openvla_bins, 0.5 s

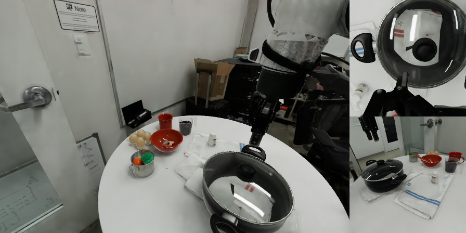R 207 50 368, -2 88 48, -63 36 -69, 75. Camera 480, 1 -89 -46

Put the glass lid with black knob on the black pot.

127 129 129 128 128 129 225
